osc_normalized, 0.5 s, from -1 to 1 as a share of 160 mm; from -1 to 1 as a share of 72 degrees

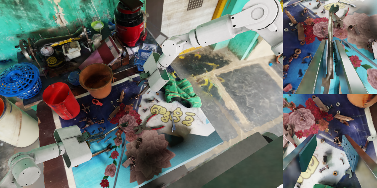R 513 -125 141, 12 47 -88, 97 -23 1, 41. L 388 146 107, 9 -79 -61, -99 -11 0, 9. Camera 92 96 893, 45 -24 -86, -46 -89 0

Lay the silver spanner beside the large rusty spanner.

[0.311, -0.557, -0.374, 0.056, -0.018, -0.406, 0.10, -0.422, 0.617, -0.296, 0.001, 0.000, -0.077, 1.00]
